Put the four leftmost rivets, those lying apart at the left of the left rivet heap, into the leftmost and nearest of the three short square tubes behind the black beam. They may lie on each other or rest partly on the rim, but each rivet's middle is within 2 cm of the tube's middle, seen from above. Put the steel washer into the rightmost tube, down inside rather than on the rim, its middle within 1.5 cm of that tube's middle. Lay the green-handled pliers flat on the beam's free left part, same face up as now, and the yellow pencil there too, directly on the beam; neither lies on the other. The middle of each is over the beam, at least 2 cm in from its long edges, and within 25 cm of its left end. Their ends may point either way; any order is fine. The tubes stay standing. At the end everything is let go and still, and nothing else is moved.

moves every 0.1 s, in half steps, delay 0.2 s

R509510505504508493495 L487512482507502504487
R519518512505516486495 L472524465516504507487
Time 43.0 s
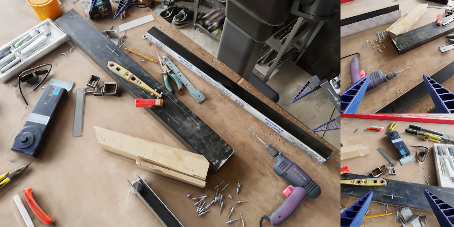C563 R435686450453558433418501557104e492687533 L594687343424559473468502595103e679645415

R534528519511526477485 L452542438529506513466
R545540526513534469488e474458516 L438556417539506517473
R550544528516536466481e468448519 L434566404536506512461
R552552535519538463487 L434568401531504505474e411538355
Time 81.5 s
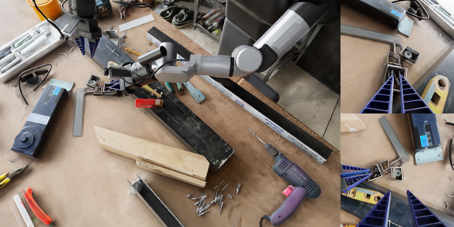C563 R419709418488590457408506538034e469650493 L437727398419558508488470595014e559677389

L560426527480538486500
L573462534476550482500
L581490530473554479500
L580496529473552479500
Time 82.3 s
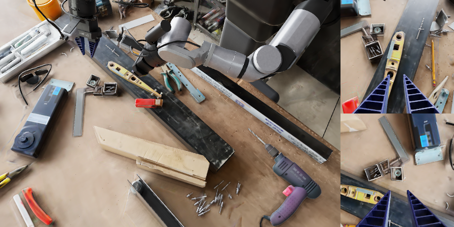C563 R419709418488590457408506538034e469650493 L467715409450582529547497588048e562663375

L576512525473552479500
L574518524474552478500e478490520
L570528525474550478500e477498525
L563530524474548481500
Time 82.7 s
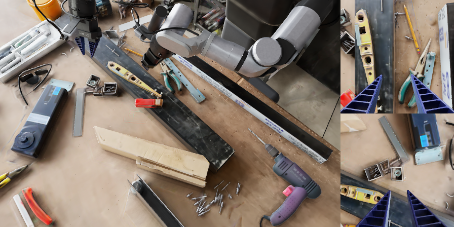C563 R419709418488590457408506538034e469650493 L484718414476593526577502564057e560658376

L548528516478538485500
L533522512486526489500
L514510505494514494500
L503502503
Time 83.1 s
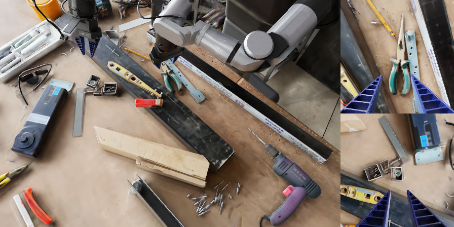C563 R419709418488590457408506538034e469650493 L494723418492598517591500541057e556658380

hold
hold
hold
L500522497500498500500
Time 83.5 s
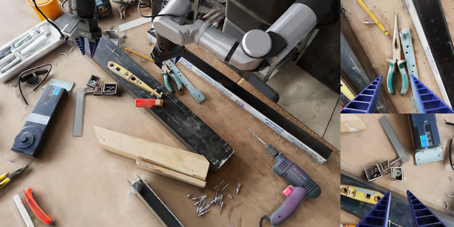C563 R419709418488590457408506538034e469650493 L494724418493598516592500539057e556659381

L503544497
L506560497499496499500
L503560497
L501546499
L501534499
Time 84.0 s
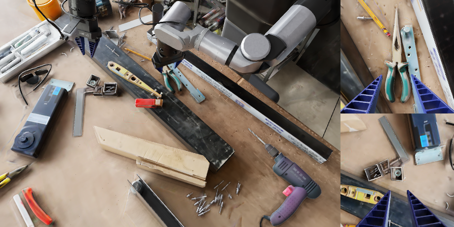C563 R419709418488590457408506538034e469650493 L495733418493598516592500540057e557662381

L500518500500500500460
L501508499500500500460
L499502499500500500460
L499502499500500500460
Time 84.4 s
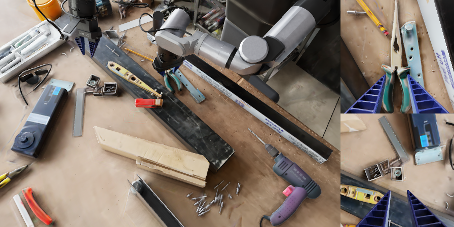C563 R419709418488590457408506538034e469650493 L495738417493598516591500541040e557665382

L499502499500498500460
L499502499500498500460
hold
L500480497
L501458496
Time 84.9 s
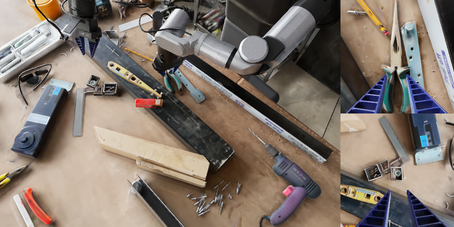C563 R419709418488590457408506538034e469650493 L495738417493598516591499541040e557664381

R510502507501510496500 L501418490500500503465
R520504514503520491500 L503392489500500503486
R536508526504534487500 L513400454499494501500
R547510531505546483500 L528422424499488501500
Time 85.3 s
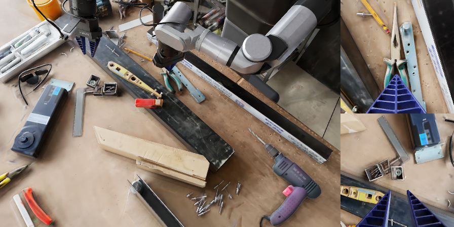C563 R421710420488590459412509546034e469650495 L496724415493598516591499541000e559659377

R555512535508550480493 L540462397500482500500
R557512535508552480493 L544488393501480501500
R556512540508552480494 L549504384500478500500e575488442
R558512538508552480500 L547502387500480500500e572482450
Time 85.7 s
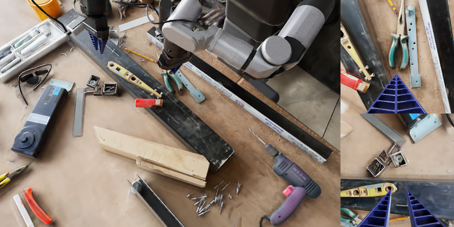C563 R431712427487594468438518576028e469651502 L503714396491599515585500552000e568653368

R556512537508552480500 L548504386500480500500
R556514537508552480500 L548506386501478499500
R553518537508552480495 L547504384501478499500
R555520535507552479495 L547502384500478500500
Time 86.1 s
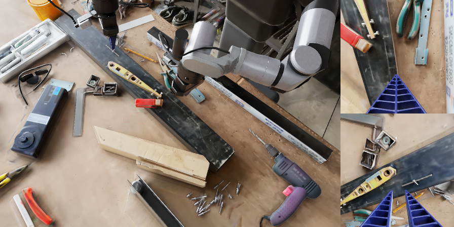C563 R443714435490597478477519595026e469652508 L513715372489599513577500564000e582651359

R553526534507554479500 L547504384500478500500
R550530534508554480500 L545508386500478500500
R549532533508552480500 L536534410501484501500
R545534531507548481500 L528556433501490501500
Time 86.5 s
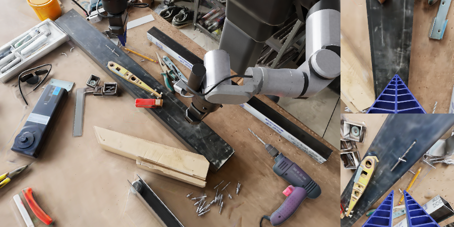C563 R453719442498599485520515597021e470654513 L522716348488599511567500574000e591650355

R532528522505536486500 L519554466
R523520514504524490500 L510538487
R511510505500512494500 L500520500
R504504501 L501508499
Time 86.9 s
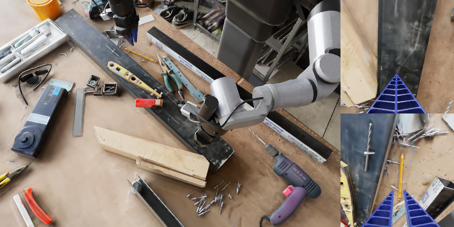C563 R460725446505599489547507588021e471656517 L526725340486598511564500577000e595653354

hold
hold
hold
R499522499 L497480506
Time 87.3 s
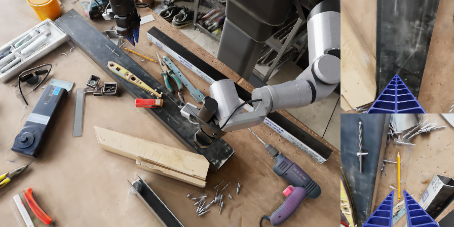C563 R461725447506599489548507587021e471657518 L526726340486598511564500577000e594653354

R497546497 L495458511
R500560500 L479438546500506500500
R501560501 L467434576499512501500
R500546503 L453460604499518501500
R502534504 L452486614499520499500
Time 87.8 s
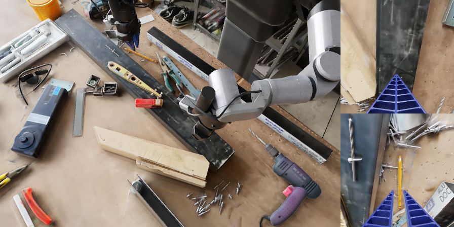C563 R460735446506599488548508587021e472661517 L523716348488599511566500575000e591651355

R500518500501500501479 L452500620497520497500
R501508501501500501479 L452500617497520500500
R500502500500500500491 L453500619499520499533
R500502500500500500495 L455500617499520499533
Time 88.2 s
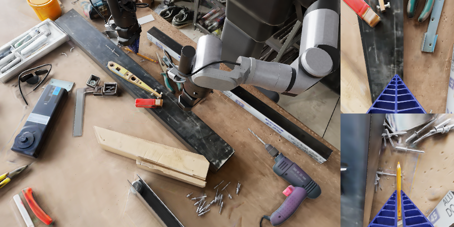C563 R460739446506599489548507587006e472663517 L512715372489599512575500566000e581651359

R499478501500500500495 L452500617497520500523
R500452503500500500495 L455500614497518500505
R481424520 L455504614499518499500
R467412538 L453508613497518497500
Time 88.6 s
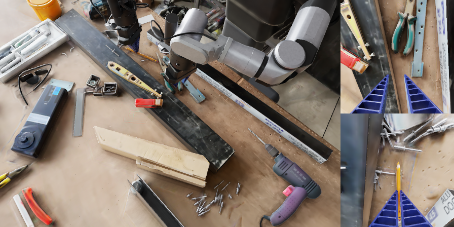C563 R460735447506599489548507587006e472660518 L503715396492599512583500555032e567652368

R460438545 L456524604497518497500
R466468539 L460536597497516500500
R481490526 L471538569499512499500e462500555
R493496510 L480530547499508499500e474496542
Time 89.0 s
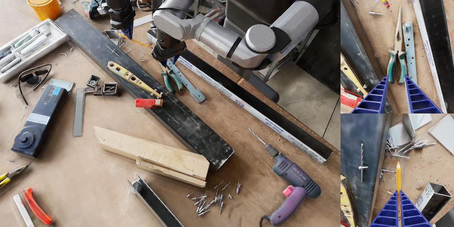C563 R454723455506599488548508588006e472654523 L494720419494599512590500544032e554652381

L489514514
L497504506
hold
hold
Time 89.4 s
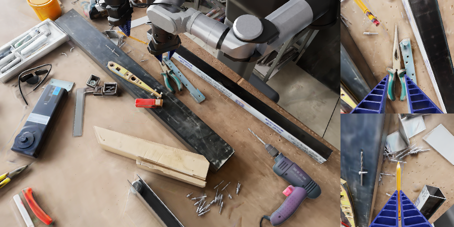C563 R453723456505599489548507587006e472653524 L491724425496599511591499541032e550653388

hold
L499522499
L497544497
L501558499
L501560499500498500500
L503548500
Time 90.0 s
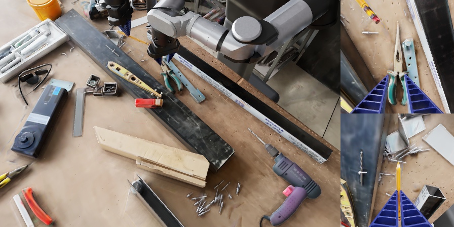C563 R453723456506599489548507587006e472653524 L491731424495599511591500541032e550656389

L504534501
L501516501501498499491
L503508503501500499491
L500508503500500500495
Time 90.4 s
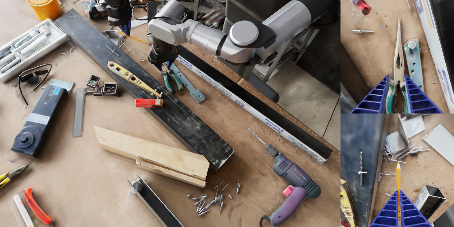C563 R453723456506599489548507587006e472653524 L491738424495599511591500542029e551660389

L502510504
L501508501501500499475
L501504501501500499475e499492499
L501502501500500500478e499490499
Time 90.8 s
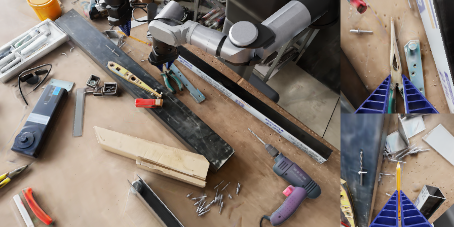C563 R453723456506599489548507587006e472653524 L491739424495599511591500541022e550660390

L501502501500500500478
L501502501500500500478
hold
hold
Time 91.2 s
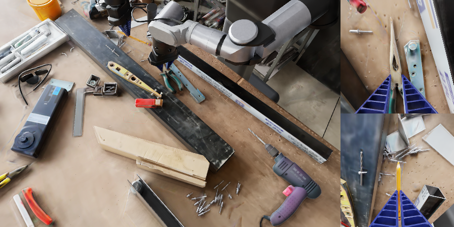C563 R453723456506599489548507587006e472653524 L491739424495599511591500541022e551658389

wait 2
L506480497
L511460494
L515418487
L521390484
L526392455500496503490
L532408431501494501490
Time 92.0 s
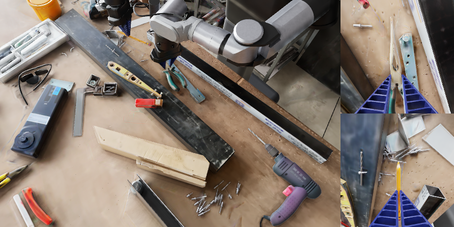C563 R453723456506599489548507587006e472653524 L495726421496599511591499542022e554653383

L536448401500488500490
L534478392500486503490
L539498383500484500490
L537498386500484500490
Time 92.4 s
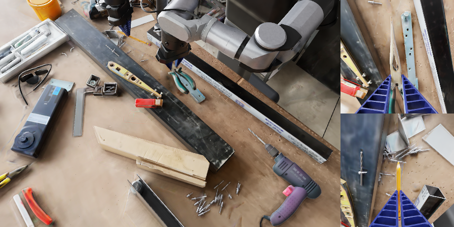C563 R453723456506599489548507587006e472653524 L502715402494599511587500549022e563647371

L535496385500484500490
L535498385501484501490
L534498380501482501490
L535498382501482501490
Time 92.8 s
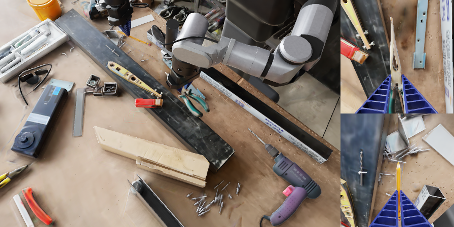C563 R453723456506599489548507587006e472653524 L510715378493599510581500559022e575646362

L534502383501482501490
L535508382500482500490
L526534409500488500490
L517556436500492503490
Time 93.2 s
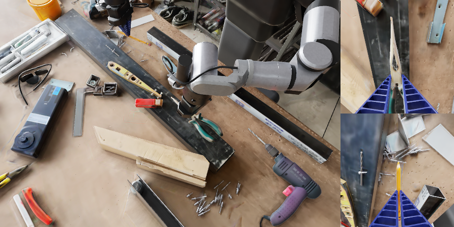C563 R453723456506599489548507587006e472653524 L518717353493599509574499567022e584647357

L512554470
L505536489
L497514500
hold
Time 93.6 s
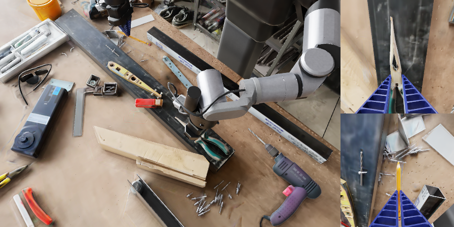C563 R453723456506599489548507587006e472653524 L520727345491599509571500570022e587650356

hold
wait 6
R505480491 L499498499500500500514
R511460480 L499496499500500500510
R530454440499506501495 L500472497500500500508
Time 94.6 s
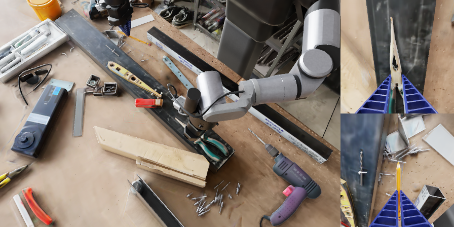C563 R454722456506599489548506587006e471653522 L520728345491599509571500570023e587651356

R550464410496508502495 L503450497
R567482392496506502495 L521418487500494503500
R568494391497508503495 L541400481503490506500
R571500388497508503495 L577424463504480510500
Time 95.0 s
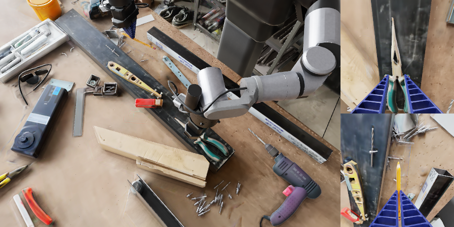C563 R462715441504599487554508584006e470653513 L522718344491599509570500571032e592647355

R568498388497508503495 L602456454507470513500
R568498388497510503495e509500401 L623482449510466512500
R568500388497510503495e516494399 L619482450509466514500
R566500387497510503495 L619486450509468511500e619480520
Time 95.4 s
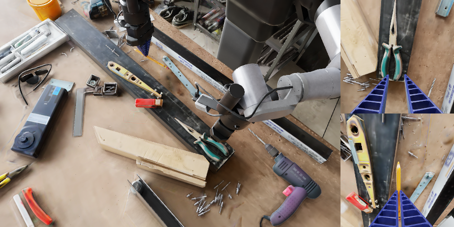C563 R477715418502599486560510579006e471656494 L541706335480597511555502584032e612639353

R567500389497510503495 L613486453509470511500e603476529
R565498388496510502495 L587490464507474510500
R565500388496512502495 L563494474504482507500
R565504388497512503495 L529498489503492503500
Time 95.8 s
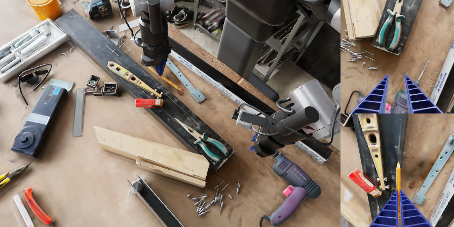C563 R491715395500599484565513575006e478656472 L563703325469595511535501594032e632634356

R567508389497510503495 L511500494
R550536415497508503495
R532562440
R513560471
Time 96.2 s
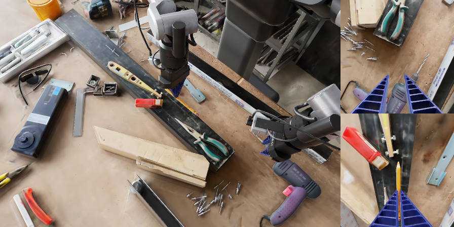C563 R504719374497598481570516570006e490656455 L567703324468594511532500595032e636632358

R504542490
R497520497
R501508499
hold
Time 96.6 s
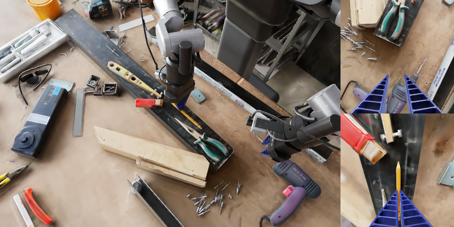C563 R506728370496598482571515569006e496658451 L567703324468594511532500595032e636632358

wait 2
R500500500500500500514
R500500500500500500512
R500476500500500500508
R500450500
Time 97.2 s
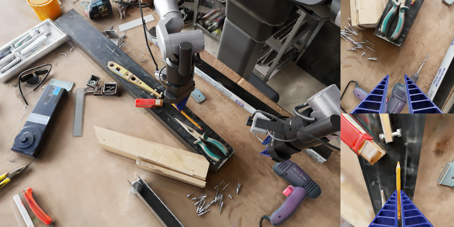C563 R506728370496598482571516569017e496658451 L567703324468594511532500595032e636632358

R495408511
R492386528
R482392560
R478414584
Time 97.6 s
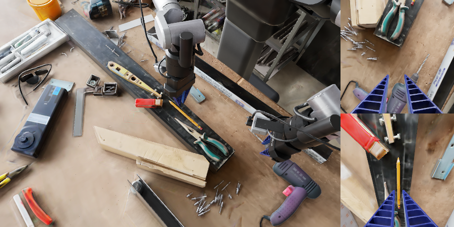C563 R505713374497598483571515569017e491653453 L567703324468594511532500595032e636632358

R479446577
R490464554e462468546
R496484527e479472525
R493492507
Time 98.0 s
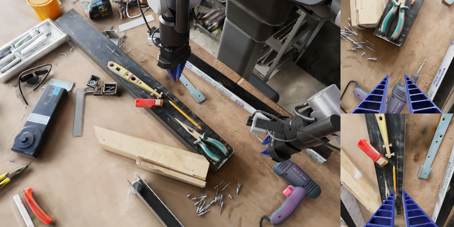C563 R502700388498598482571514569017e482648462 L567703324468594511532500595032e636632358

hold
hold
hold
hold
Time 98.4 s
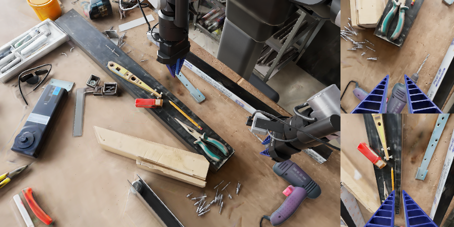C563 R501699389497598482571515569017e480645465 L567703324468594511532500595032e636632358

hold
hold
hold
hold
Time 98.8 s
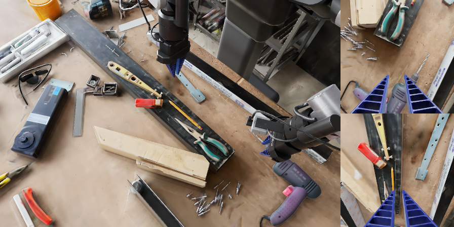C563 R501699389496598482571515569017e480645465 L567703324468594511532500595032e636632358

hold
hold
hold
hold
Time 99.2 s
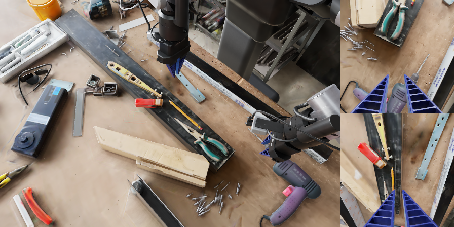C563 R501699389496598482571515569017e480645465 L567703324468594511532500595032e636632358

hold
hold
hold
hold
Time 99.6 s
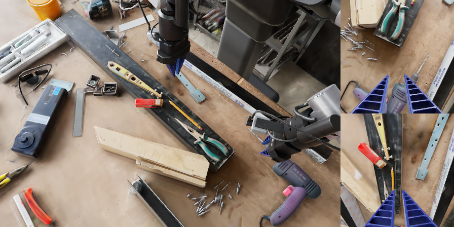C563 R501699389496598482571515569017e480645465 L567703324468594511532500595032e636632358

done
